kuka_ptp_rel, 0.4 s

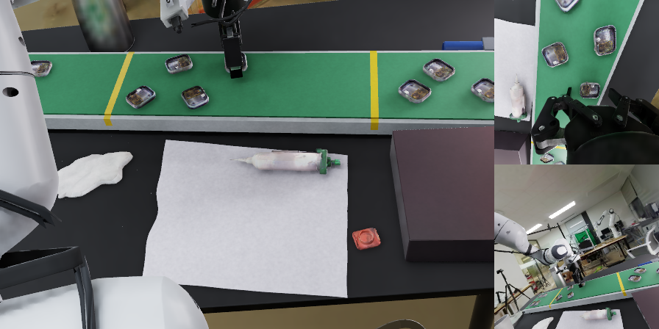R joints 17 46 -22 -92 23 134 63, 690 -30 60, 0 0 -100, 98 19 0, 87. Camera -123 -204 748, 63 14 -76, 9 -99 -11

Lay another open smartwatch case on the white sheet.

PTP_REL {A1 -0.23, A2 -0.04, A3 0.22, A4 0.05, A5 -0.19, A6 0.01, A7 0.04}
GRIP(87.5)
